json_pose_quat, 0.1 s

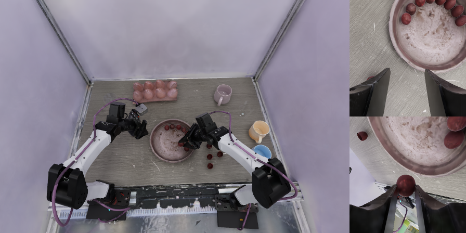R 255 -43 134, 27 54 -80, -40 -69 -60, 28. L 312 163 153, 45 -62 -64, -73 -67 14, 56. Camera -105 -13 1002, 50 2 -86, 5 -100 0
{"right": {"position": [0.255, -0.043, 0.134], "rotation": [0.311, -0.917, 0.241, -0.068], "gripper": 0.028}, "left": {"position": [0.312, 0.163, 0.153], "rotation": [0.225, 0.841, -0.336, 0.359], "gripper": 0.056}}

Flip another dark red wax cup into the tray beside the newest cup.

{"right": {"position": [0.254, -0.050, 0.104], "rotation": [0.187, -0.921, 0.332, -0.085], "gripper": 0.023}, "left": {"position": [0.321, 0.197, 0.126], "rotation": [0.161, 0.900, -0.310, 0.262], "gripper": 0.055}}
